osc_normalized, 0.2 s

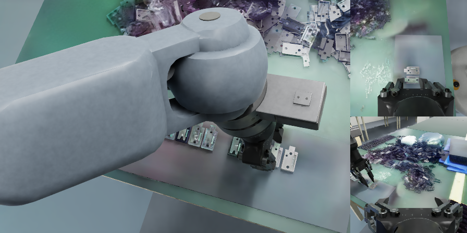R 300 -345 162, 79 19 -58, 23 -97 0, 103. L 451 -111 12, -8 -30 -95, -97 25 0, 37. Camera 309 -17 697, 27 8 -96, 3 -100 -7

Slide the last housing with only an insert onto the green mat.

[0.000, 0.000, 0.000, 0.000, 0.000, 0.000, -1.00, 0.004, 0.003, 0.037, 0.007, 0.000, 0.004, 0.38]
